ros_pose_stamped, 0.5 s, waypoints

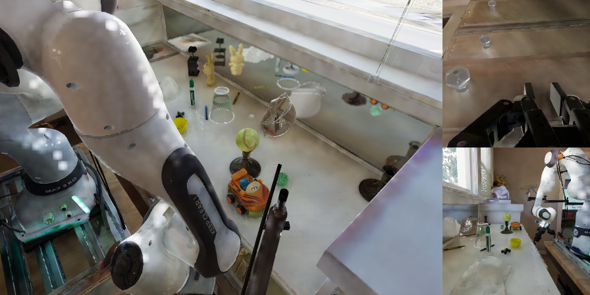R 196 -382 -135, 44 1 -90, 4 100 3, 26. Camera 57 -613 587, 45 57 -69, 79 -62 0
pose: {position: {x: 0.1963, y: -0.3823, z: -0.1351}, orientation: {x: 0.020, y: 0.974, z: 0.009, w: 0.223}}
gripper: {position: 0.0262}

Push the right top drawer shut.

pose: {position: {x: 0.2356, y: -0.3855, z: -0.1392}, orientation: {x: 0.018, y: 0.973, z: -0.004, w: 0.228}}
gripper: {position: 0.0266}
